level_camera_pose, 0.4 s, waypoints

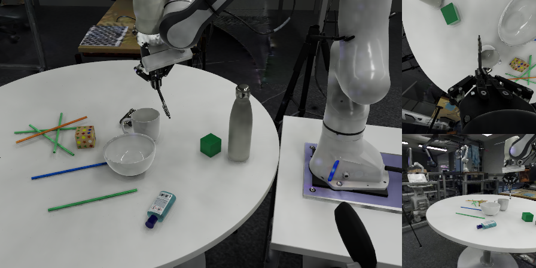R -139 574 1097, -2 97 24, -90 9 -43, 7. Camera 775, 0 57 82, 100 0 0
R465644524498597524410509457007

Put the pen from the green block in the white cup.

R456639528486586548406504467000
